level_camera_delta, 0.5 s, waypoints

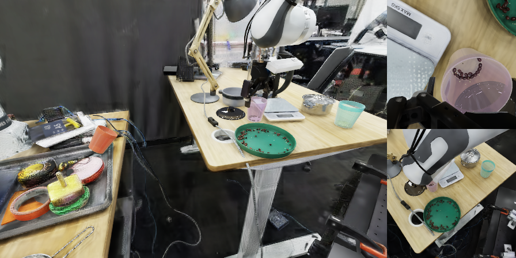R 238 280 676, -1 100 0, -85 0 -52, 89. Camera 341, -1 49 87, 100 1 0

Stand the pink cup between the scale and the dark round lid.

R502427497500500499500
